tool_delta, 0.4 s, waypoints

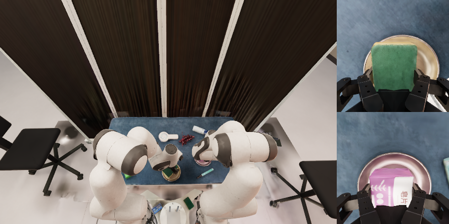R 278 1124 484, 0 100 0, 9 0 -100, 58. L 14 1126 384, 0 100 0, 74 0 -68, 62. Camera 1153, 0 77 64, 100 0 0

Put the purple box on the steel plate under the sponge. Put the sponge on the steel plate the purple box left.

R499501413500500500499 L500501412500500500501
